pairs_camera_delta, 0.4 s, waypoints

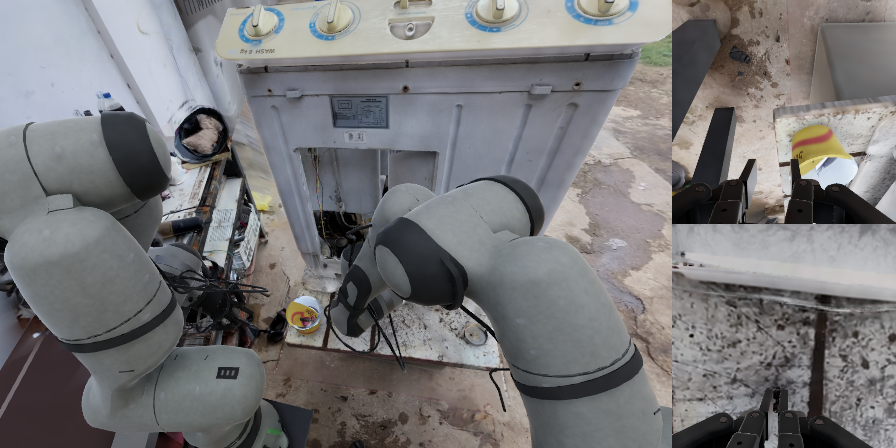R 85 307 1002, 12 68 72, 98 3 -19, 9. L -259 273 912, 60 56 57, 20 -80 57, 32. Camera 967, -12 -68 -72

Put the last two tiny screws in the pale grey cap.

R: position x=+53 y=-16 z=-33 rotation rx=+0.5 ry=+0.3 rz=-0.4 grip=-9 | L: position x=+0 y=+0 z=+0 grip=+1
